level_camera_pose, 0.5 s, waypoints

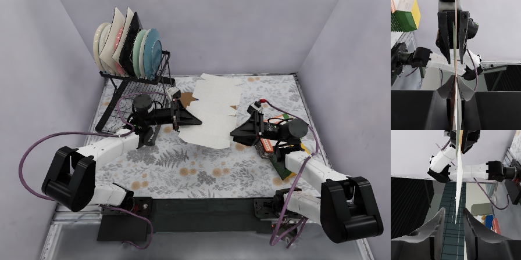R 110 561 320, -99 -9 14, -10 100 0, 23. L -1 562 372, 100 0 10, 0 -100 3, 2. Camera 849, -2 86 52, 100 2 0
R527640330401491514490600500023 L500641343600500510500400503002

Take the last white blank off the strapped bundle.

R525640334404495526495600500024 L502640341598499518499400502001
